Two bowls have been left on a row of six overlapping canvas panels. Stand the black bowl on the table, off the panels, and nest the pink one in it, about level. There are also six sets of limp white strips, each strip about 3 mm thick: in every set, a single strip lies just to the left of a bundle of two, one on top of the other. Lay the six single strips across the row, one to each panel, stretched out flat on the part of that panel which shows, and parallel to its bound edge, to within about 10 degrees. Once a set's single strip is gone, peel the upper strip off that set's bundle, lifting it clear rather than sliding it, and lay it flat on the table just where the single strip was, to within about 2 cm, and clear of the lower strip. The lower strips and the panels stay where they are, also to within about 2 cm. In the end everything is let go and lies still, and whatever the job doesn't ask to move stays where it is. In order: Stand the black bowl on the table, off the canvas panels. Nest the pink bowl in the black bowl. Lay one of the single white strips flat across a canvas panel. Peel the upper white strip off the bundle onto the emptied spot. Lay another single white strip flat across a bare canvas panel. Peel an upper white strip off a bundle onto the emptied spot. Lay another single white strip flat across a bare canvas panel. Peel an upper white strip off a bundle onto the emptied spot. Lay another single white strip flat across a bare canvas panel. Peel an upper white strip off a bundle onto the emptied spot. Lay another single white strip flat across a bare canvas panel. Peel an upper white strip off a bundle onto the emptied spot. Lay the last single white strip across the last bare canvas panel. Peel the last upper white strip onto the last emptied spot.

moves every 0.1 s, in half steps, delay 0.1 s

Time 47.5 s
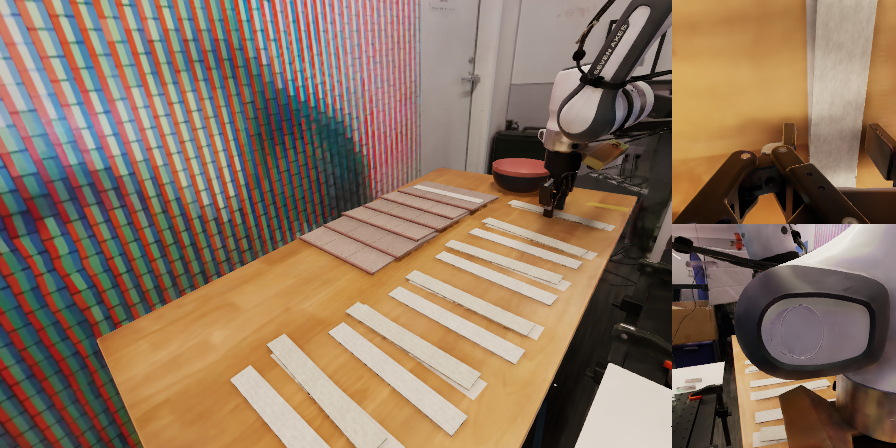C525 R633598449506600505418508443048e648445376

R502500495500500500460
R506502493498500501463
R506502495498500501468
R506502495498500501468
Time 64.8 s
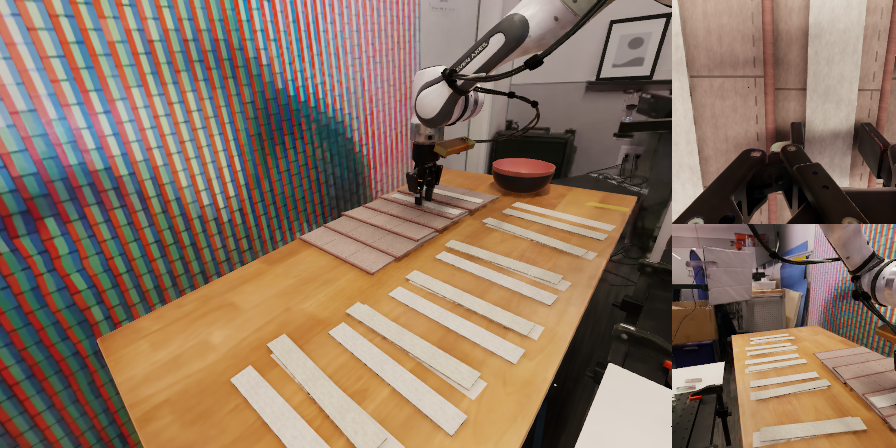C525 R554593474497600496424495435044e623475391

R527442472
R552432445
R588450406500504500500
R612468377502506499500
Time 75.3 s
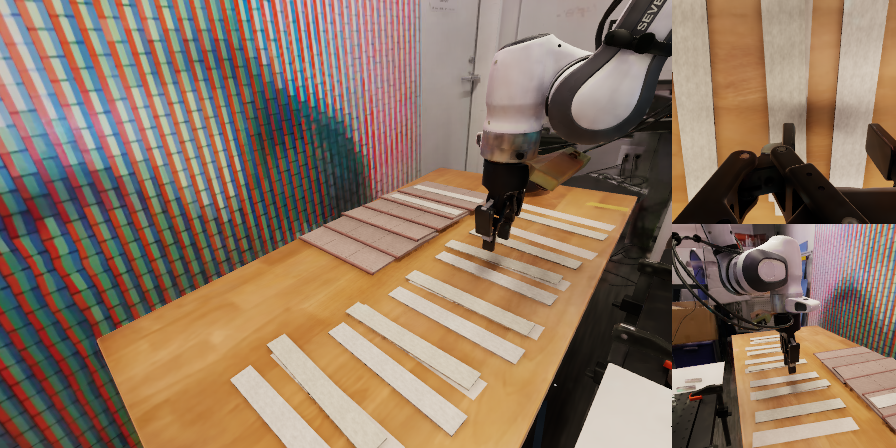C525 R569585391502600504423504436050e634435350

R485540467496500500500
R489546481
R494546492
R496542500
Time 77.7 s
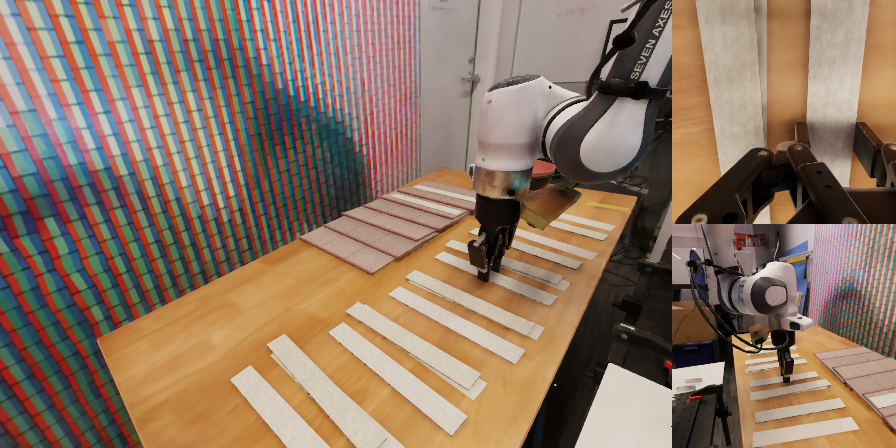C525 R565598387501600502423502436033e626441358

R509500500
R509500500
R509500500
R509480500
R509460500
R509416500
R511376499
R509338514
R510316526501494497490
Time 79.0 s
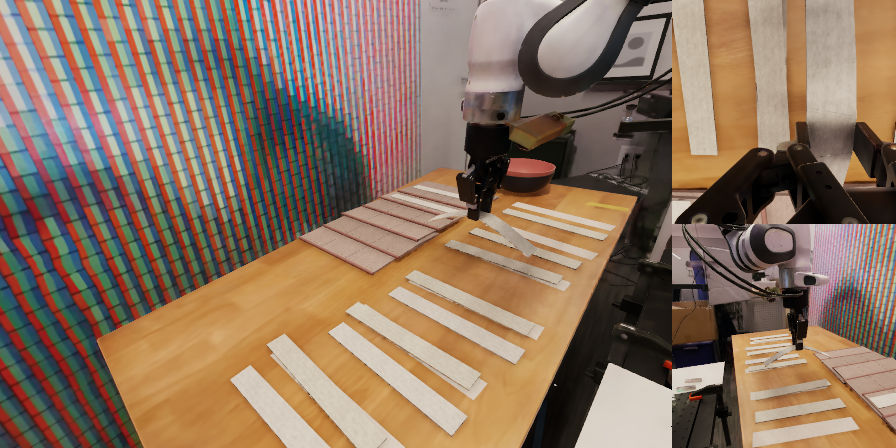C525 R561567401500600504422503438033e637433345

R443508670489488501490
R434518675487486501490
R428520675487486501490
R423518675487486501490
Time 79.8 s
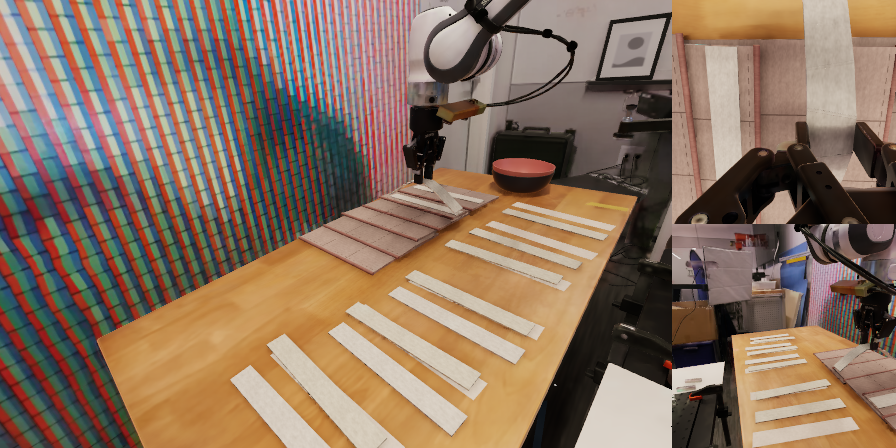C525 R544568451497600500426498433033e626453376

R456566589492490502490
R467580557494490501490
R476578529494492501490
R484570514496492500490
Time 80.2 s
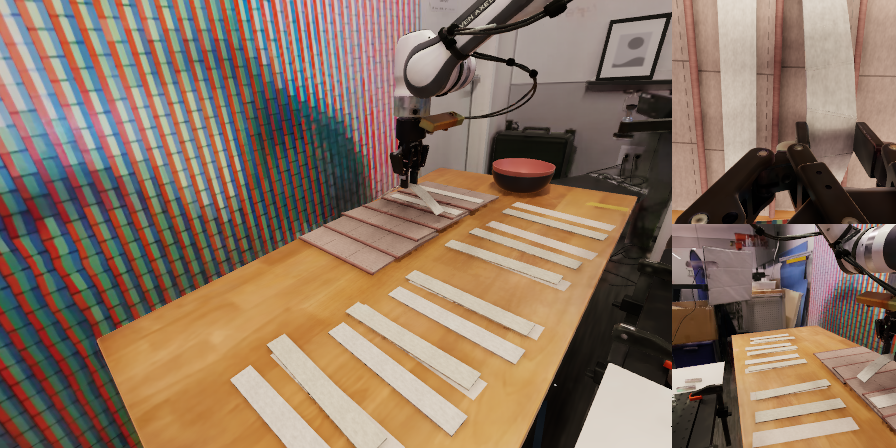C525 R540577461497600498427496432033e622465385

R488554508498492501490
R490544507499492503490
R493536508499494503490
R493530508499494503490
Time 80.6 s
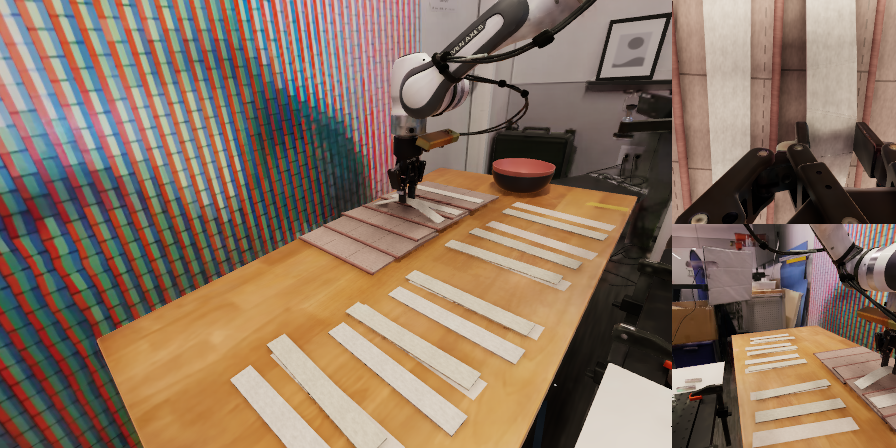C525 R539587461498600496427496432033e619472388

R493526508501494502490
R493522508501494502490
R494520505501494502490
R494516505501494502490
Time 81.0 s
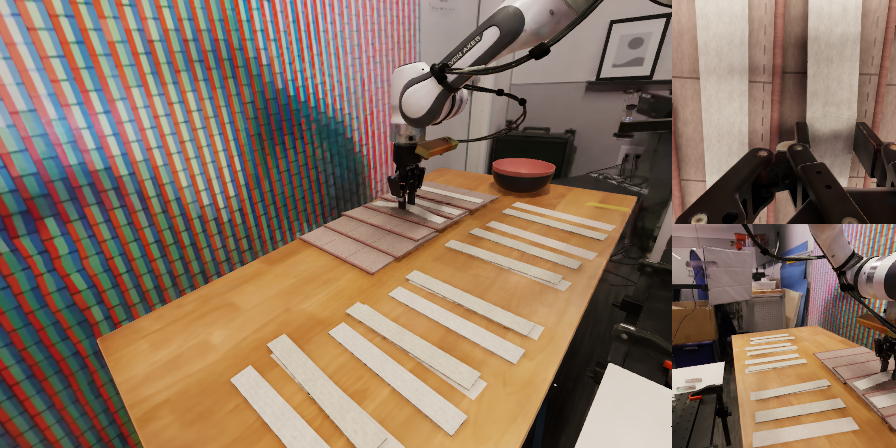C525 R539591462498600496427496431033e618474389

R494514507501494502490
R496512506499494503490
R496510506500494504490
R496508506500494504490
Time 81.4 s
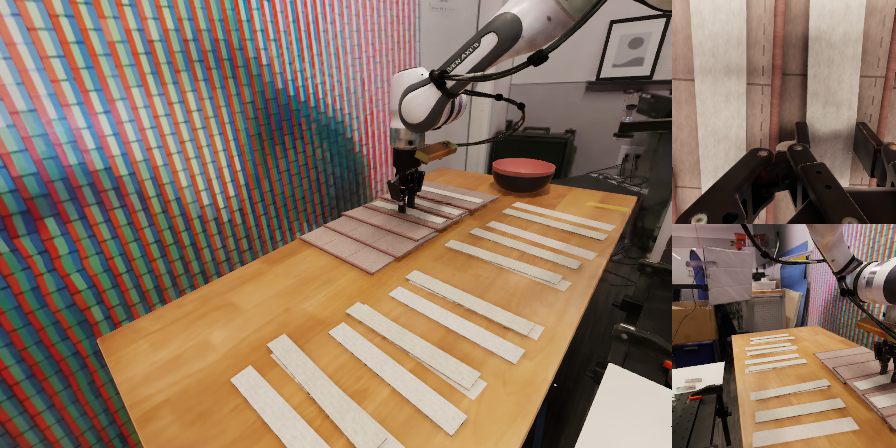C525 R539593462498600497428496431033e618476389

R495504504500494504490
R497500504499494503490
R497500504499494503490
R497500504499494503490
R497500504499494503490
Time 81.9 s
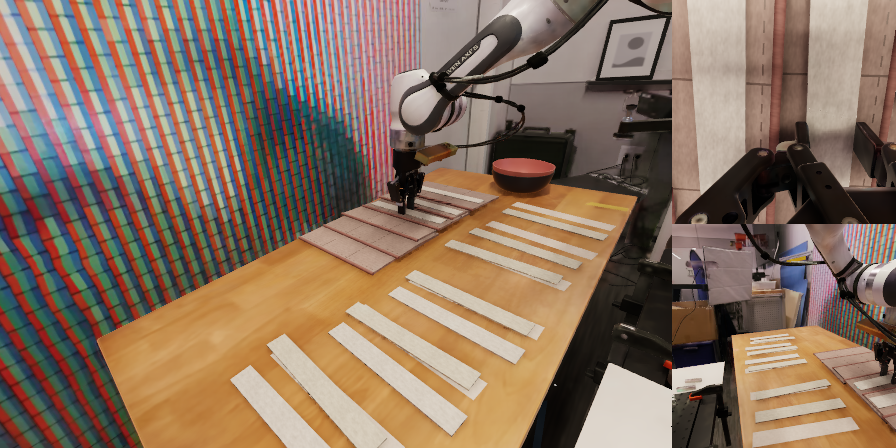C525 R539594462498600497428496431033e618476389

R497500504
hold
hold
hold
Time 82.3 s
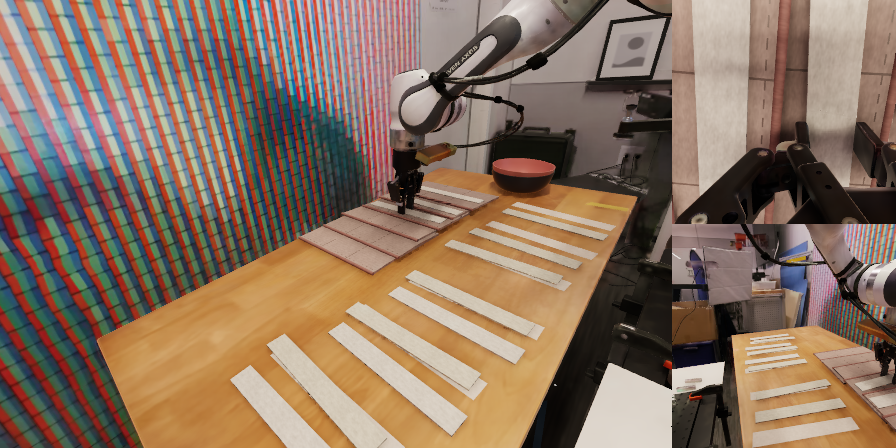C525 R539594463498600497429496429033e618476389

hold
hold
R498498496498502501517
R498498496500502500517
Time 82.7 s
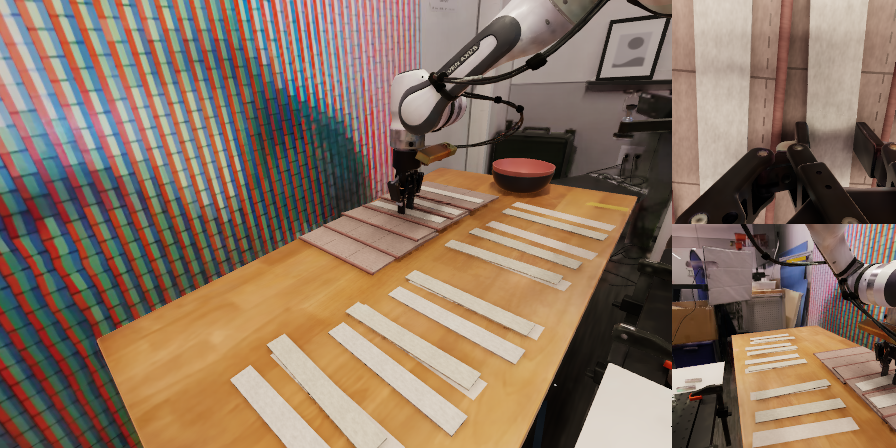C525 R539594463497600497429496429033e618477390

R498478496500500500517
R500458496500500500509
R517438466
R538422431
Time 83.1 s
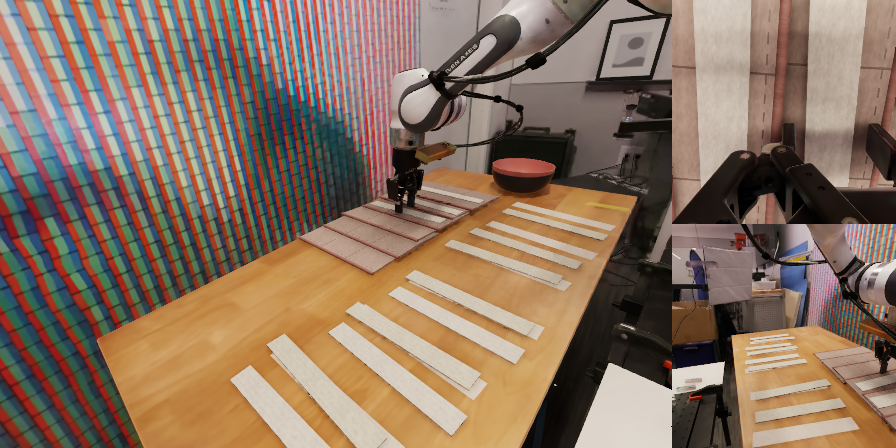C525 R538593463496600497429495430050e618475389

R570434381500502496500
R598452341502502495500
R620470313505506491500
R633482298506510489500
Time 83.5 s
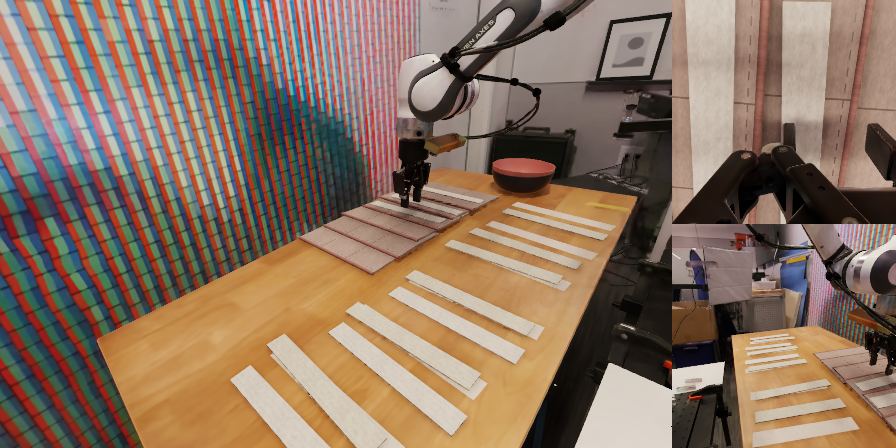C525 R544587450496600497430495429049e623462382

R639482296507512488500
R638480300509512487500
R630476320512512488500
R619476338514512487500
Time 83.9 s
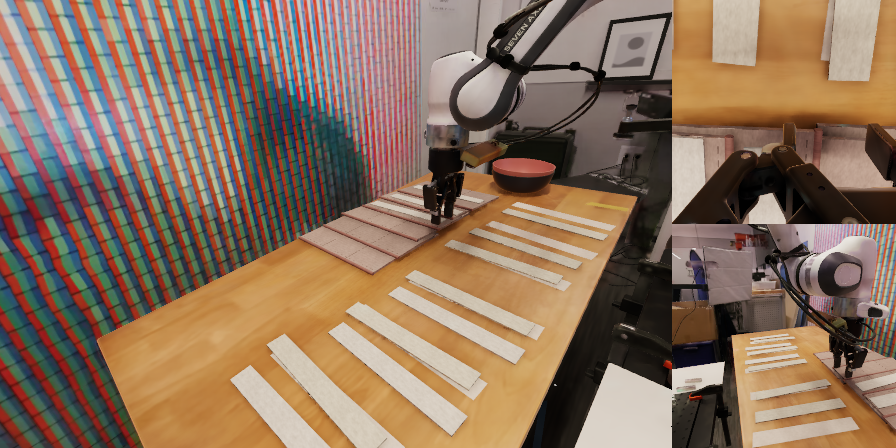C525 R556588427499600498428498431049e628448371

R602476364515510489500
R591478382513508490500
R574492408512508492500
R563504426511506495500
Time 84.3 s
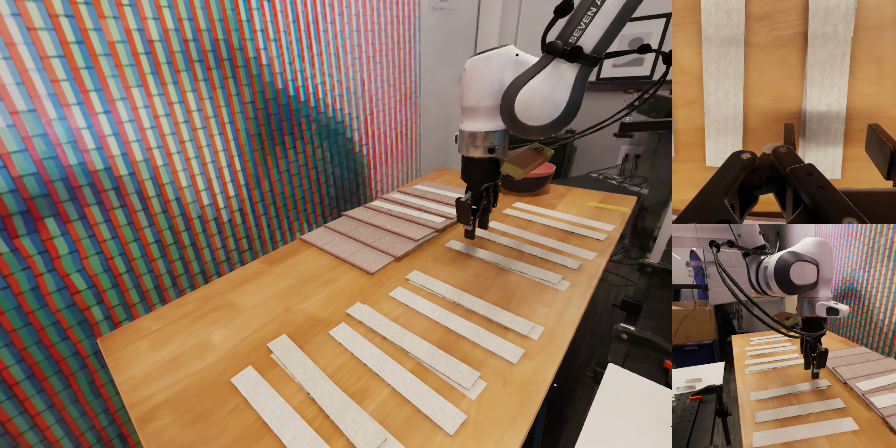C525 R569587406504600501425504434049e632439359

R549518448509504496500
R537528465507504497500
R526528479505504497500
R516530488504504498500
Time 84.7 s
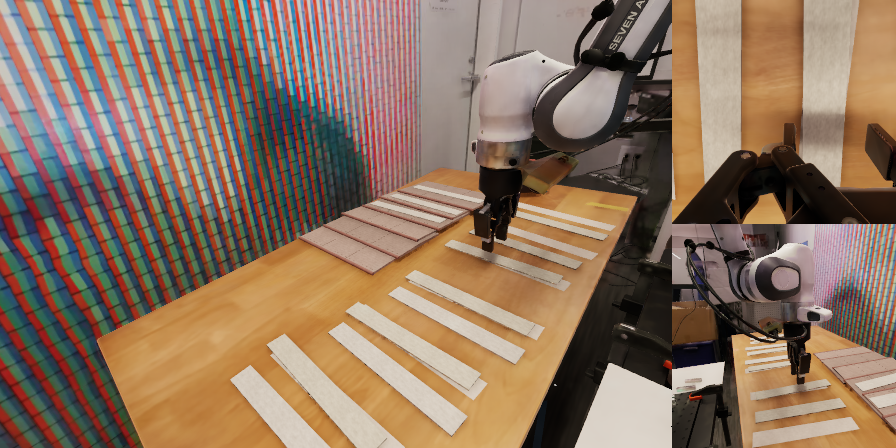C525 R574591401505600503425506434049e632438357

R511530490
R507530492
R506526493
R503522492
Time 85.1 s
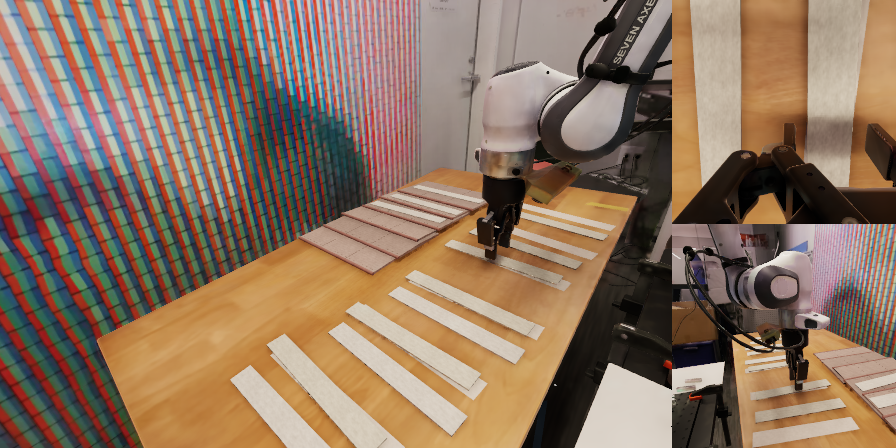C525 R575595400505600503424506435049e631439359

R502518495
R500514496
R501512497
R499510498
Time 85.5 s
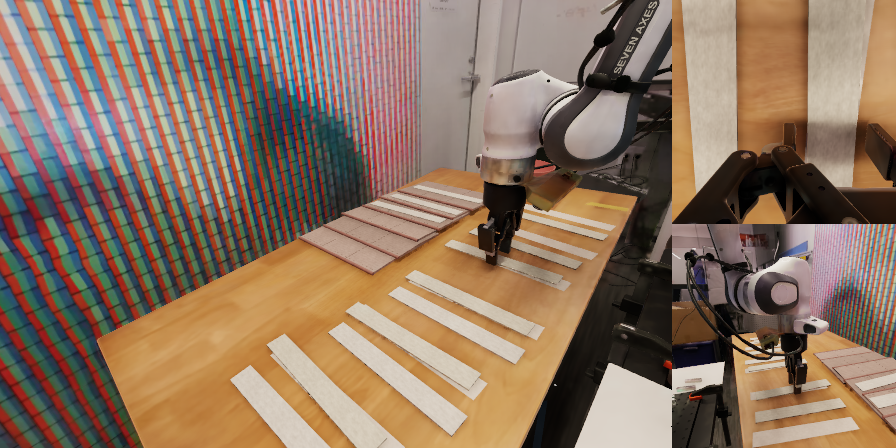C525 R575598399505600503424506435049e630441361

R499508498
R499506498
hold
hold
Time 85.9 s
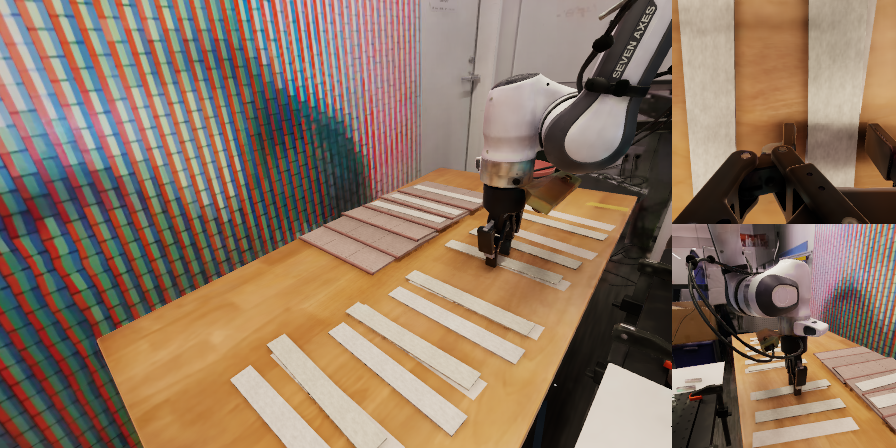C525 R575599399505600503424506435049e629441361

hold
hold
hold
hold
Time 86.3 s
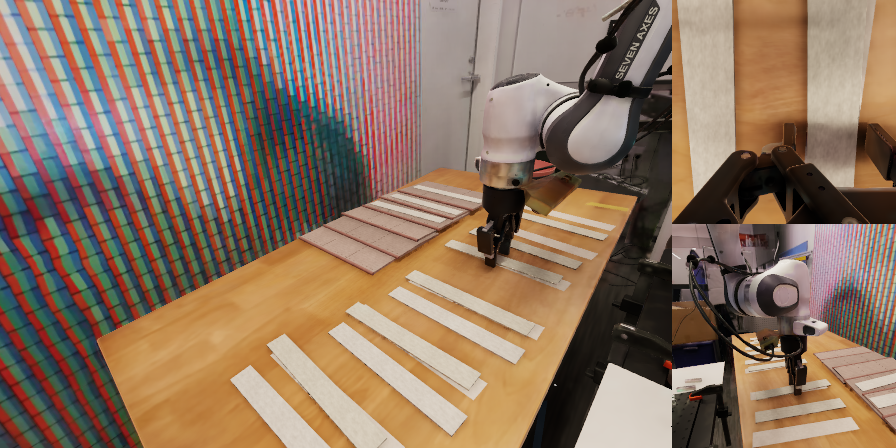C525 R575598400506600504424507435049e629441361

hold
hold
R501500497500500500460
R501500497500500500460
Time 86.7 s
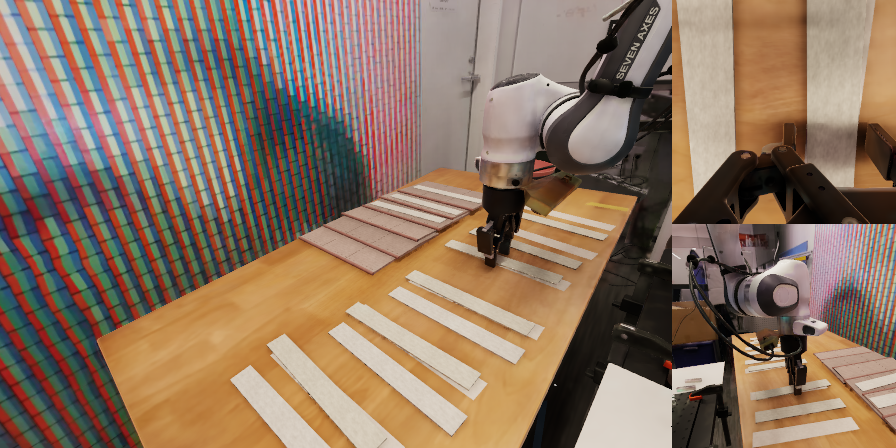C525 R575598400506600504424507436048e629441361

R503500496500500500460
R509498496499500498463
R512498497499502498467
R512498497499502498467
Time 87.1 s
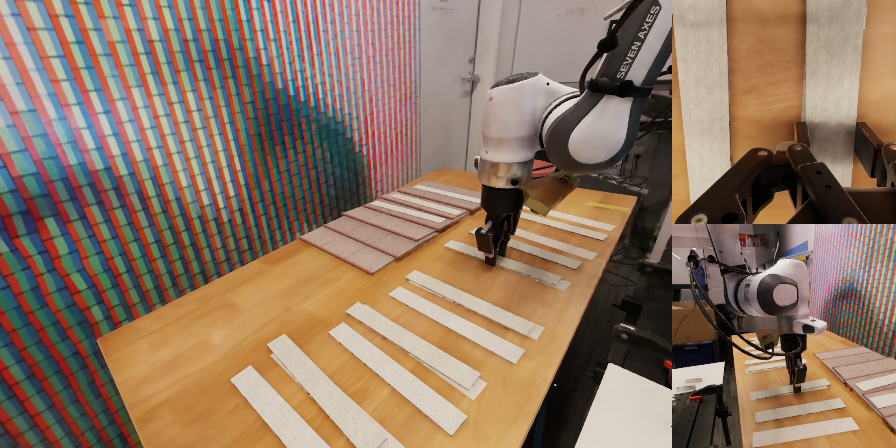C525 R574598399505600505424507435033e629441361

R512498497499502498467
R512498497
R512498497
R512498497
R512478497
R512460497
R512424497
R512388497
R515360495
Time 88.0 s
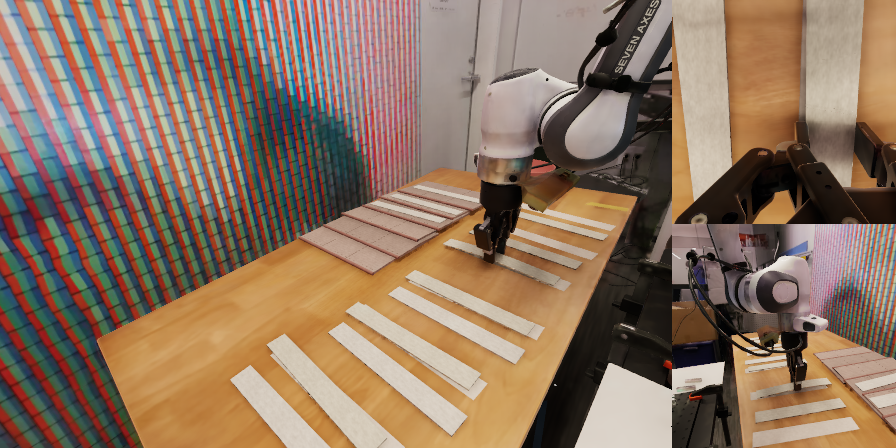C525 R573593400504600504422506437033e631439357

R521346492501496497490
R513352472503494496490
R504366452500494496490
R486418427500494496490
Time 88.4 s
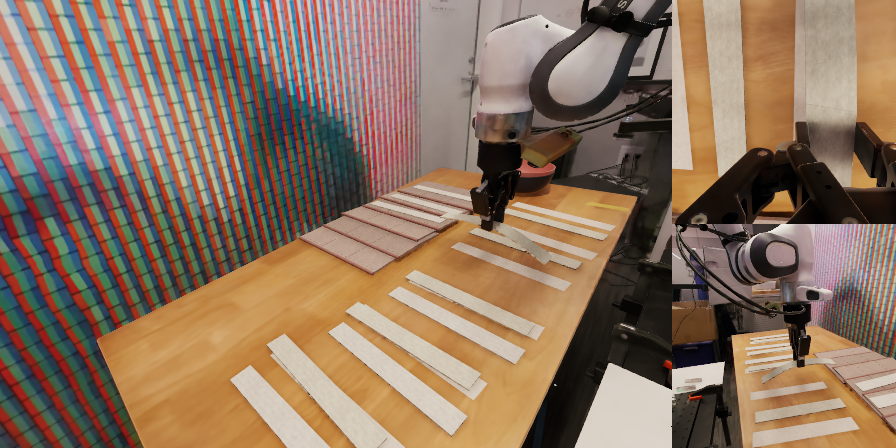C525 R570574400504600505422506438033e637432345

R469468411
R477528422
R487570440
R501586469496502497490
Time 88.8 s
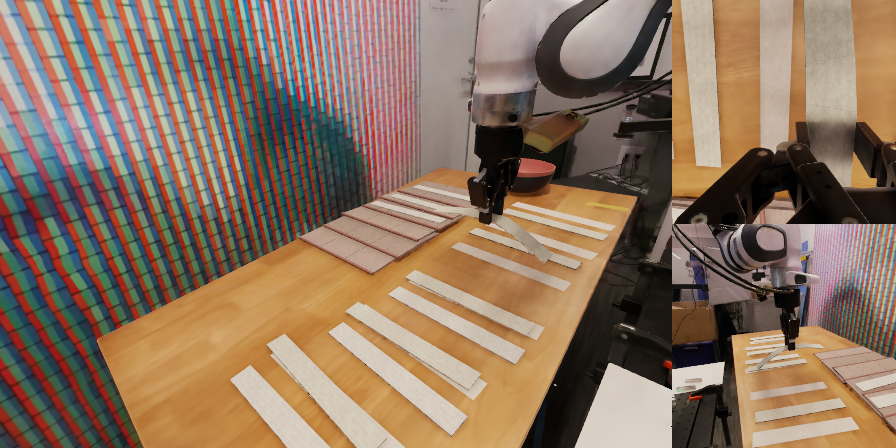C525 R565572389505600506424508436033e638431340

R502594486
R503586492
R502574499
R500560500
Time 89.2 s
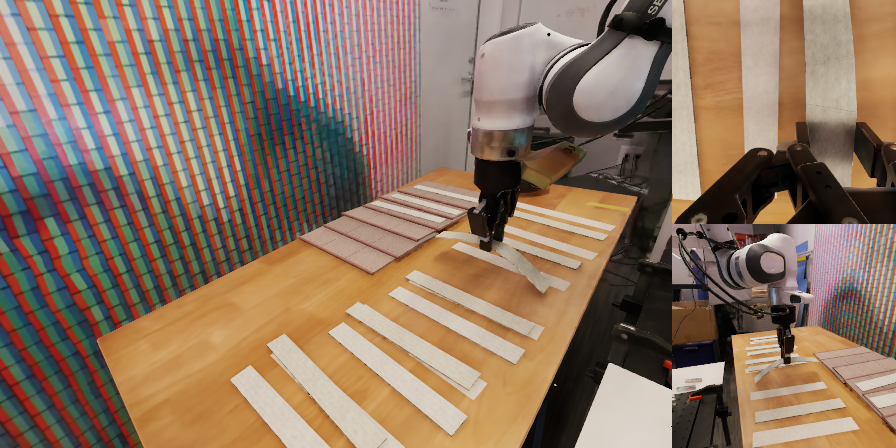C525 R566585387506600505423508436033e633434348

R496548502
R494538501
R494534501
R494528501
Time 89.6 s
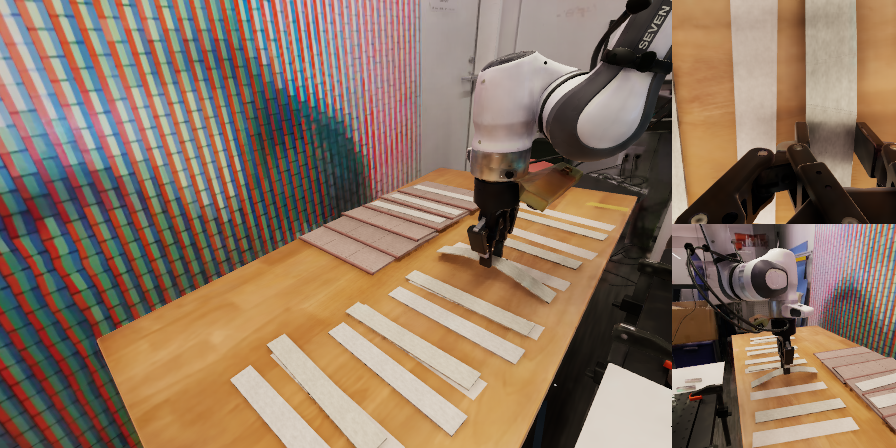C525 R566592387506600504423507436033e630438354

R496524502
R496520502
R496516502
R496514502
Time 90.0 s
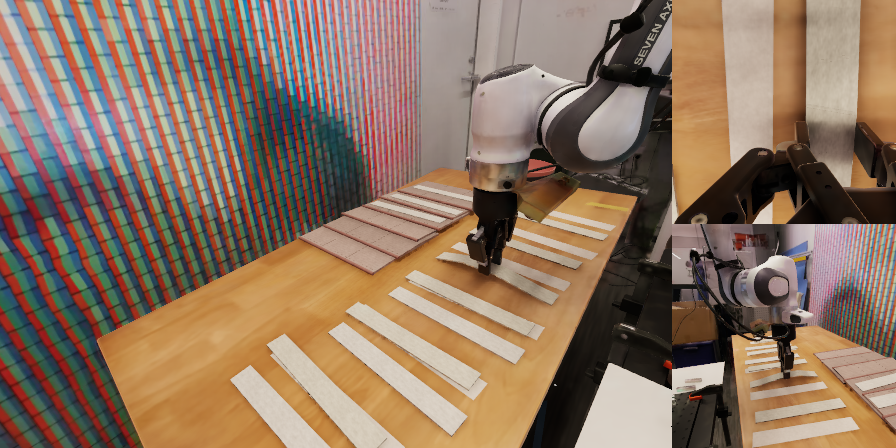C525 R566595387506600504423507436033e627440357

R496512502
R496510502
R497508504
R497504504
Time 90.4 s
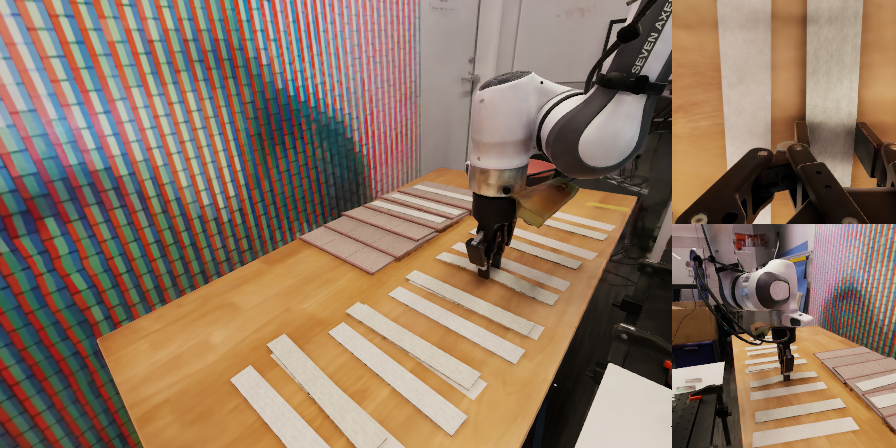C525 R566597387506600504423507436033e626441358

R497502504
R496500502
R496498502
hold
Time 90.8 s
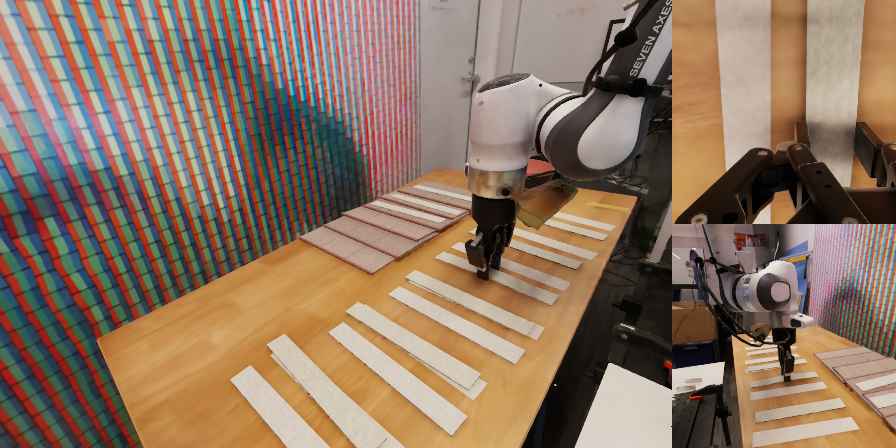C525 R565598387506600504423507436033e626441358

hold
hold
hold
hold
R502498499500500500517
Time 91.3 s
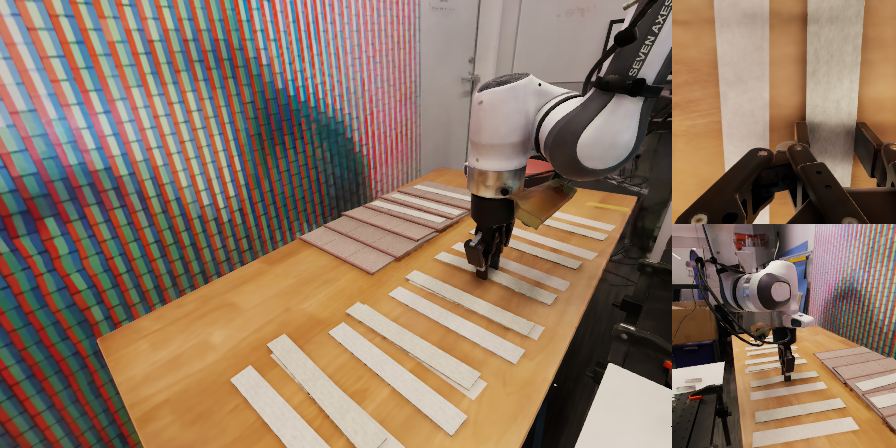C525 R565597387506600504423507436033e626441358

R502498499500500500517
R502478499500500500517
R502458499500500500509
R488424484
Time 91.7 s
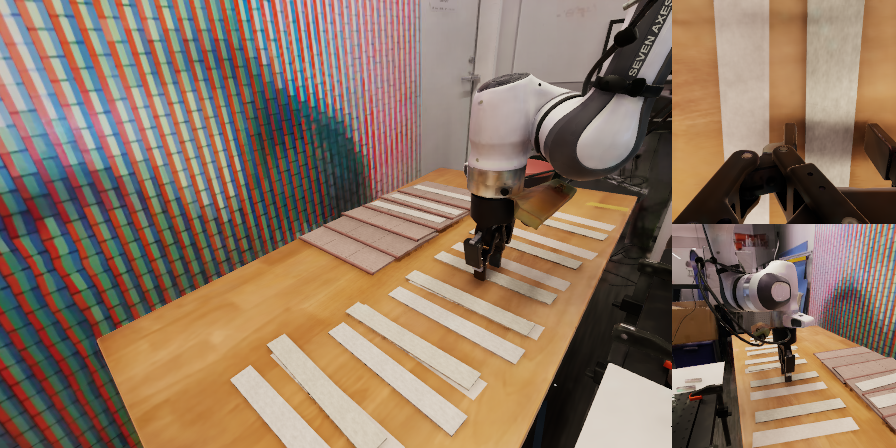C525 R565597387505600504423507437049e626441358

R476394467
R448408432
R425434401499494498500
R416466387497494499500
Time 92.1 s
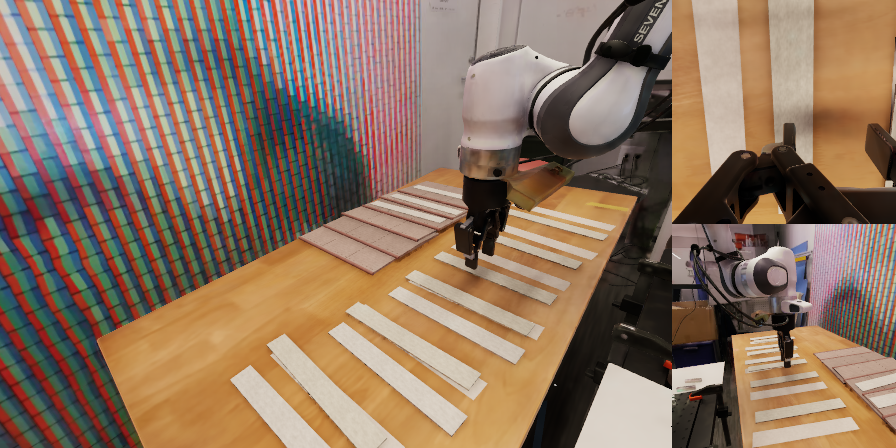C525 R557587383504600505423506437049e629437352

R415488385496496500500
R426500402493498499500
R433508419493498499500
R447522439493498499500
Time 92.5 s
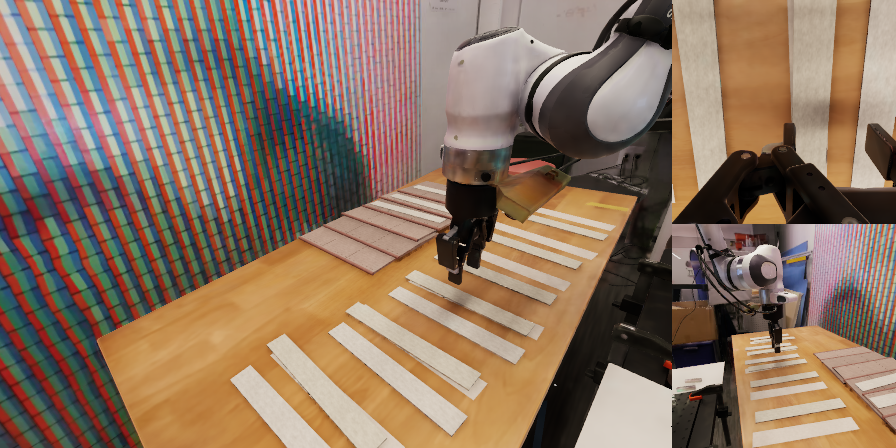C525 R543584365501600504425504434049e625437347

R457534451494498496500
R472544469494498496500
R480550481
R488550493
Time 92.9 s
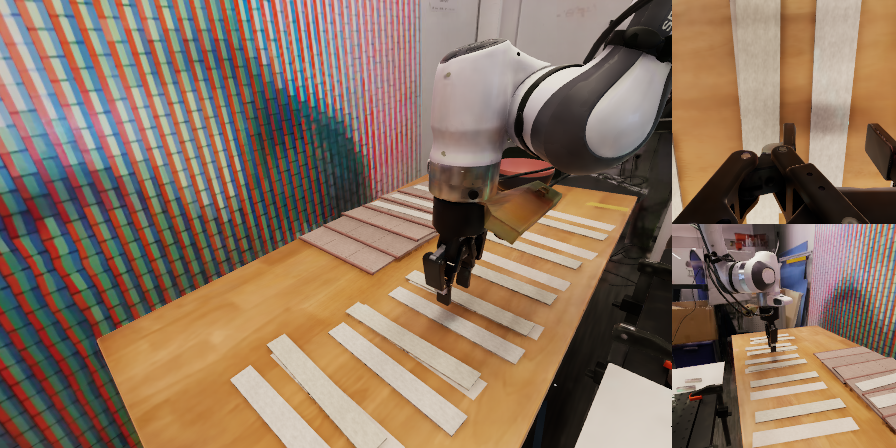C525 R539587359501600502426502433049e620440349

R491546500
R493540499
R493534499
R493528499
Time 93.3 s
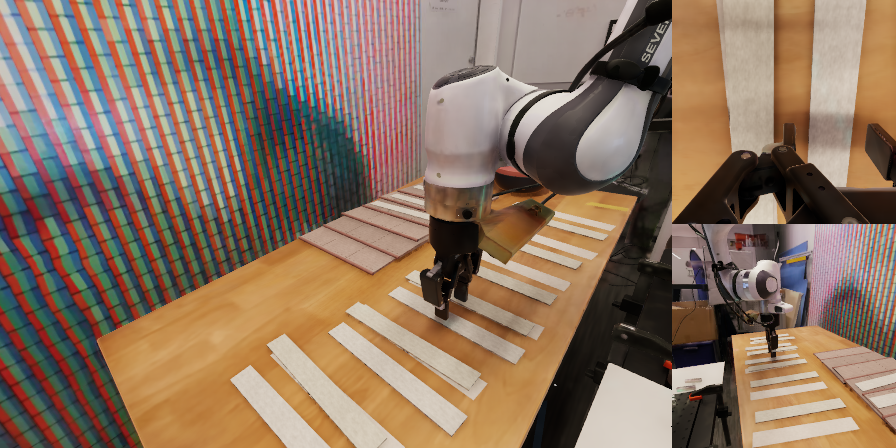C525 R538594358502600501426503433049e616444352

R493524499
R496520500
R496516500
R496514500
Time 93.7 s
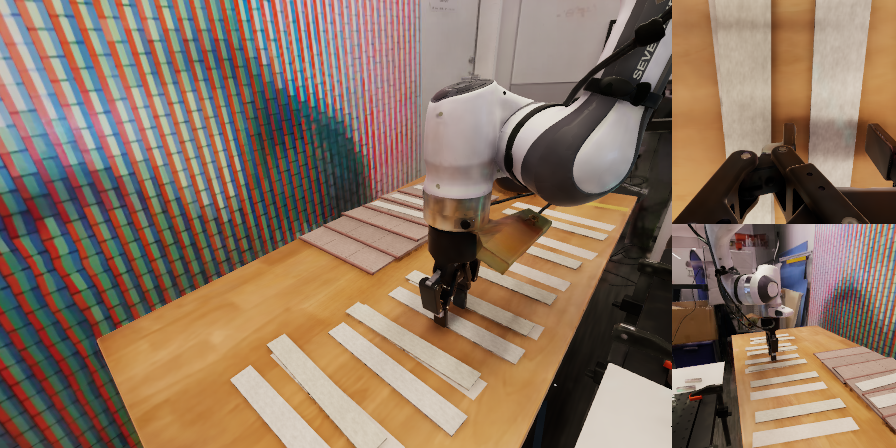C525 R538597358502600501426503433049e614446354

R496512500
R496510500
R496506500
R496504500
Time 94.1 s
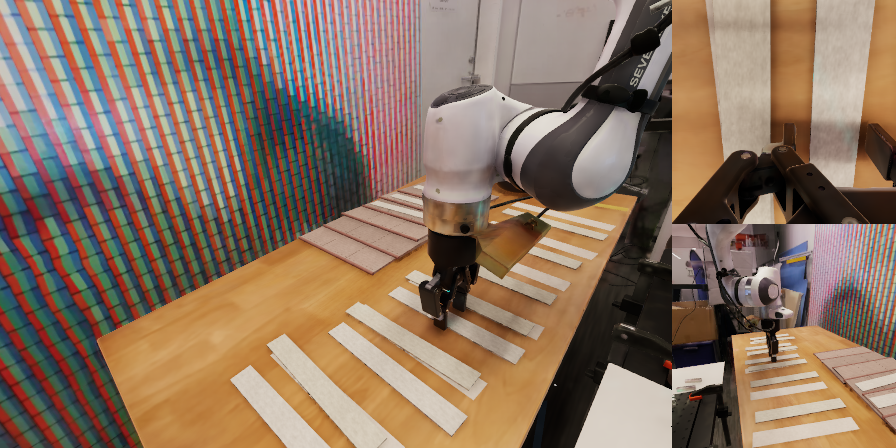C525 R538598358502600501426503433049e613447354

R496502500
R497502499
hold
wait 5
R500498500500500500460
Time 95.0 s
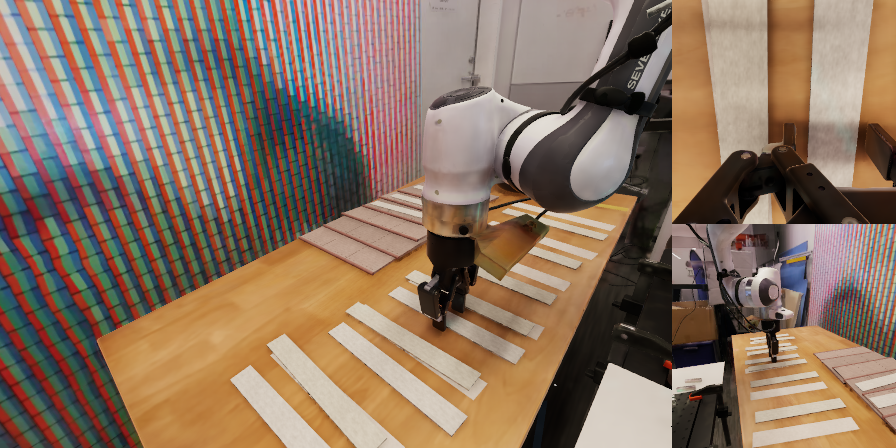C525 R537599358502600501426502433049e613447354

R500496500500500500460
R500496500500500500460
R504494500502502499463
R506496499502502499468
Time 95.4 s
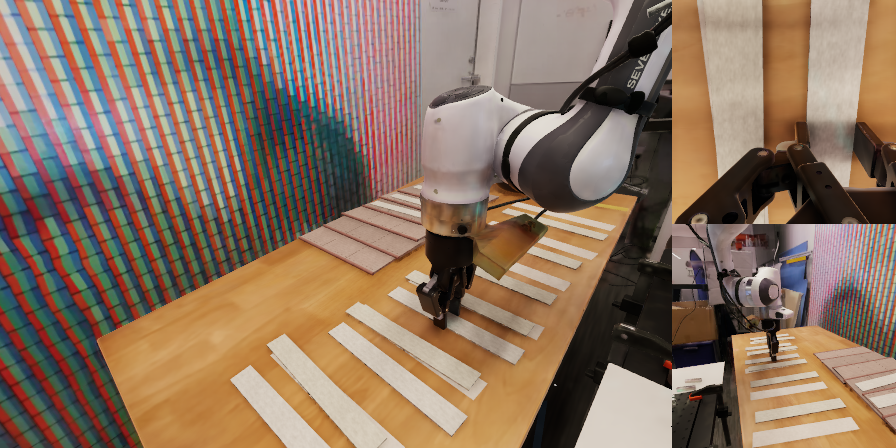C525 R536598358501600501426502433033e612447354

R506496499502500499468
R506496499502500499468
R506496499
R506496499
R506496499
R507496501
R507496501
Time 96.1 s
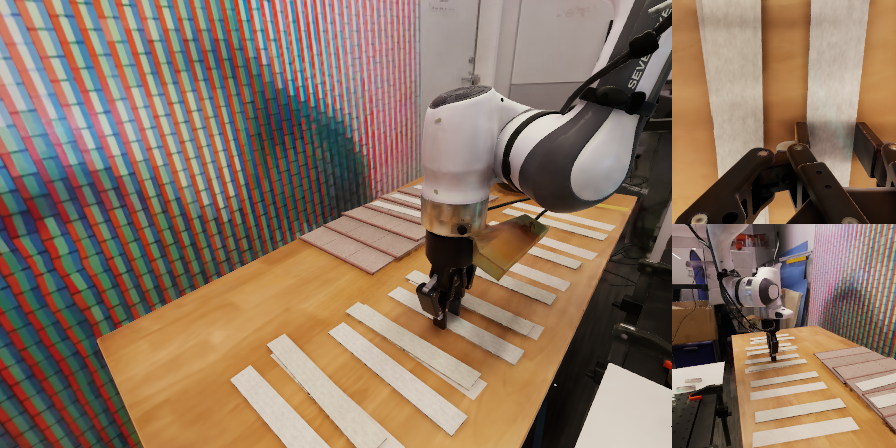C525 R536598358501600501425502434033e612447354

R507496501
R507496501
R507496501
R507496501
R506496499
R504496500
R501496502
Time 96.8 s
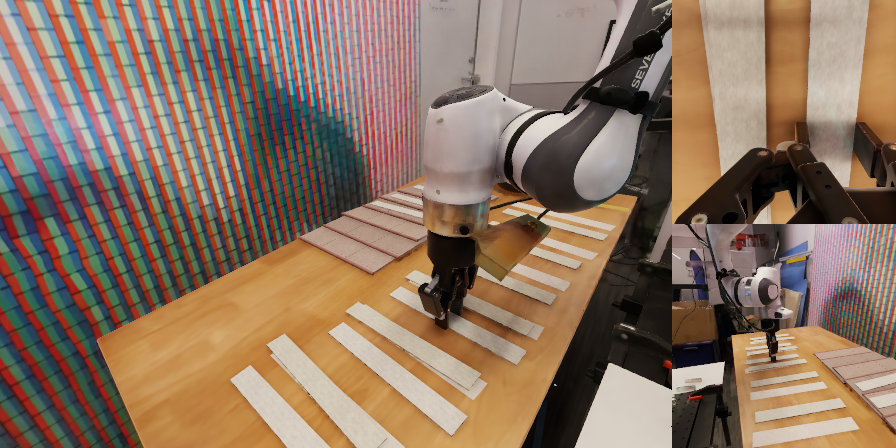C525 R537598358502600502425502433033e613447354

hold
hold
hold
hold
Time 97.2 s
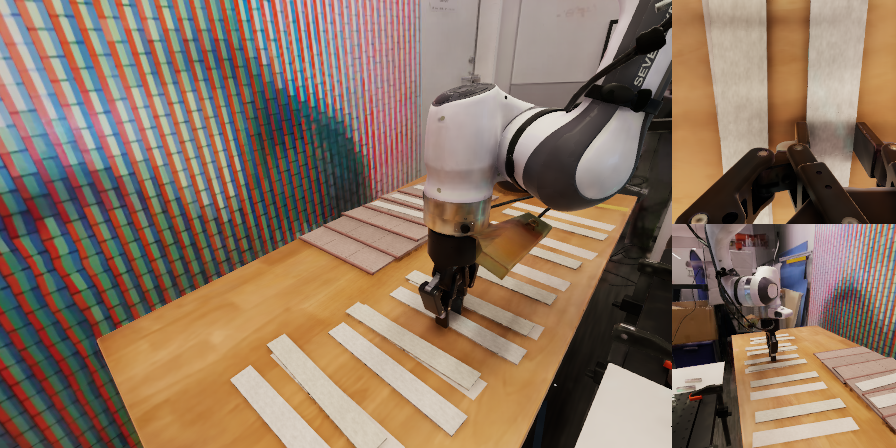C525 R537598358502600502425503433033e613446353

hold
R500482500
R500462500
R502420499
R503384496
R503350512
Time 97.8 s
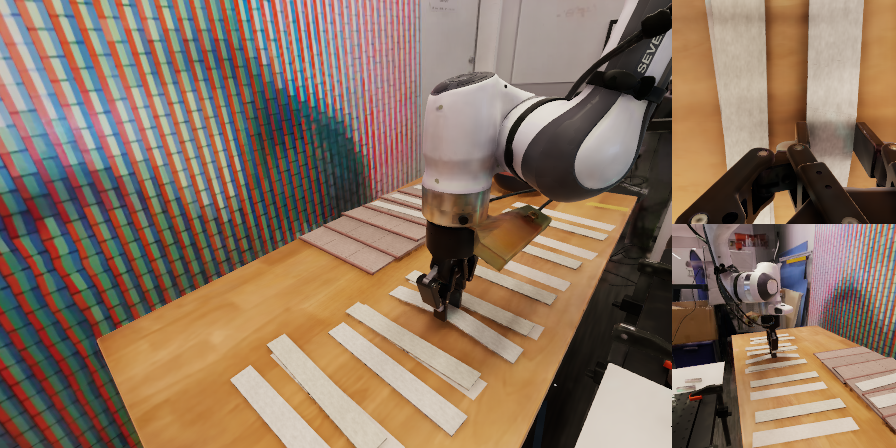C525 R536593358501600502424503435033e616443351

R505332529
R501366581
R494408624497494499490
R483456656494494501490
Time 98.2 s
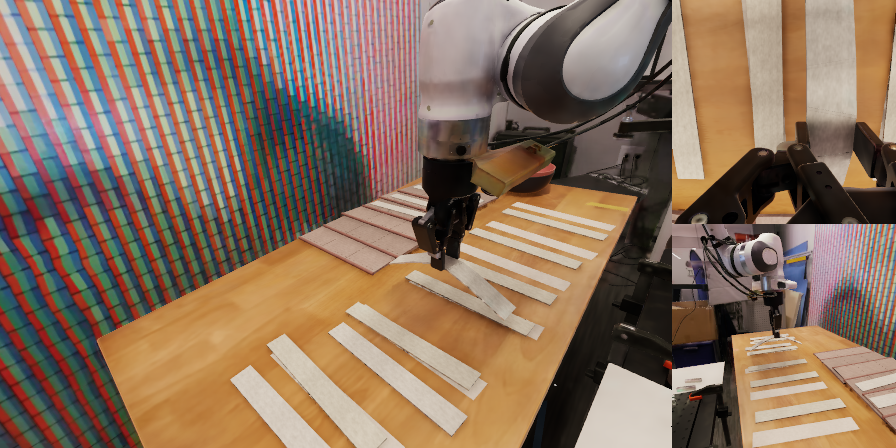C525 R536569367502600505424505435033e627436344

R470492671488494503490
R461510675486494502490
R452520675484494503490
R445522676485492505490
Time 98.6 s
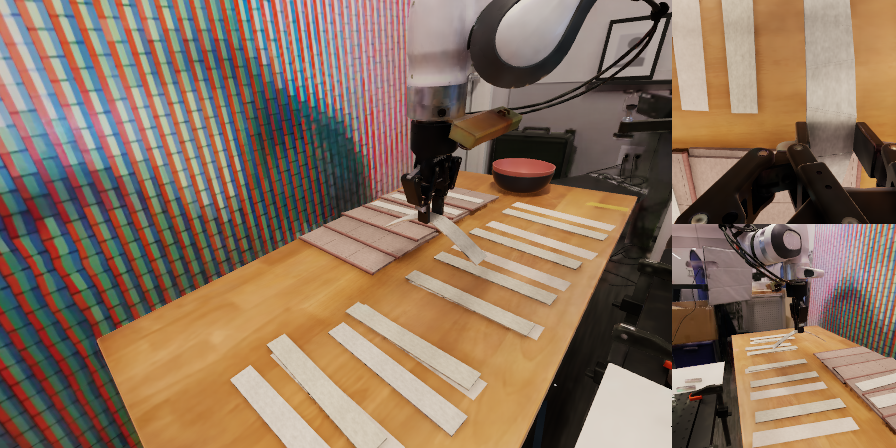C525 R535565394501600504424503435033e628438351

R442524677486492504490
R442524682486492504490
R443524686488492503490
R444524683489492505490
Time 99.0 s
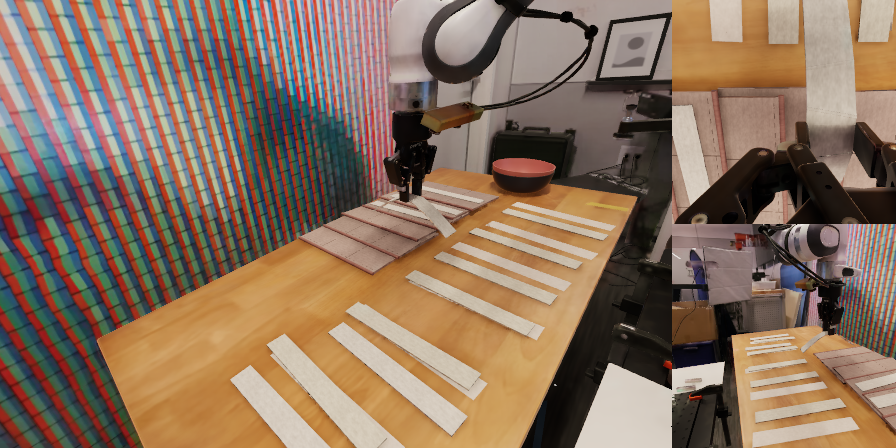C525 R532565416499600502424500435033e624444363

R445528680489494505490
R450548658491494504490
R455566636491494504490
R464590597493494503490
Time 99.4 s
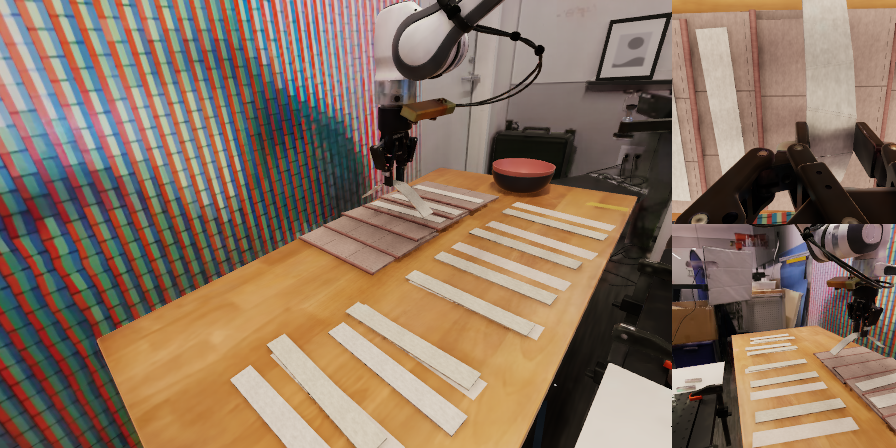C525 R527565440498600500424498435033e620456375

R471604565494494501490
R478604539494494501490
R481596525496494500490
R484582518496494502490
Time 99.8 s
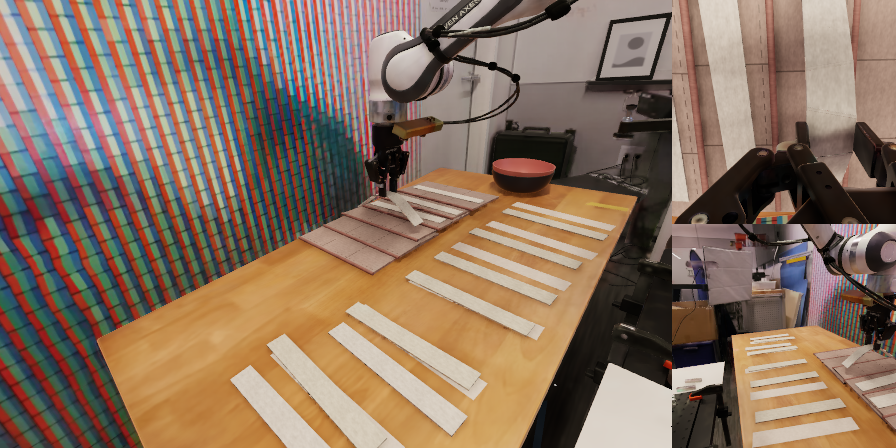C525 R525578448498600497424497435033e615468382

R486572518499494503490
R486564518500494504490
R489560519500494504490
R491556518500494504490
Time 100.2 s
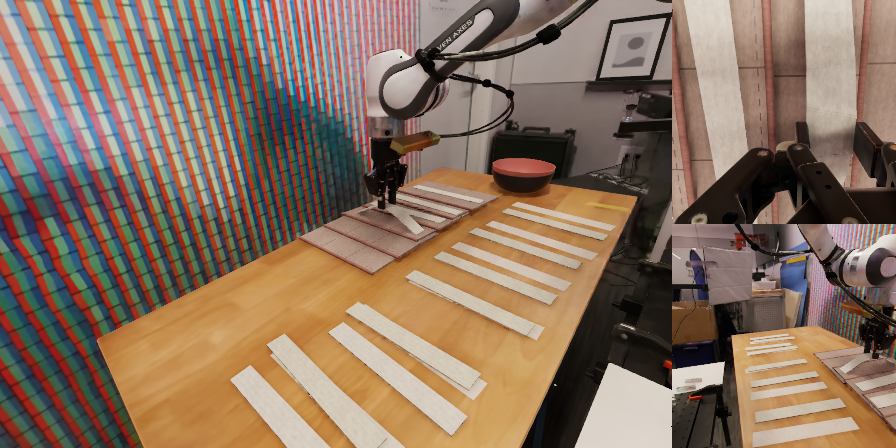C525 R524585448499600497425497434033e613472384

R491552518500494504490
R491548518500494504490
R490546516500496504490
R492542515
